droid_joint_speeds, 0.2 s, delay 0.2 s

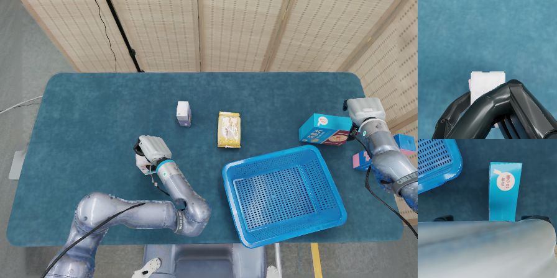R joints 57 -54 9 -74 10 23 -69, 544 -461 190, 0 -1 -100, 99 -10 0, 99, tips -12 72 136, -19 157 139, -24 80 87, -36 83 68, -53 81 63. L joints -87 -108 -33 -75 -25 106 95, 433 192 122, -11 40 -91, 97 24 -1, 38, tips 2 92 120, 19 125 141, 23 76 89, 35 81 71, 51 82 61. Camera 220 -12 840, 38 0 -93, 2 -100 1

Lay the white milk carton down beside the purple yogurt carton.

[0.00, 0.00, 0.00, 0.00, 0.00, 0.00, 0.00, 0.01, 0.000, 0.000, 0.000, 0.000, 0.000, 0.000, 0.000, 0.000, 0.000, 0.000, 0.000, 0.000, 0.000, 0.000, 0.000, 0.00, -0.01, 0.01, -0.01, 0.00, 0.00, -0.01, 1.00, 0.000, 0.000, 0.000, 0.000, 0.000, 0.000, 0.000, 0.000, 0.000, 0.000, 0.000, 0.000, 0.000, 0.000, 0.000]
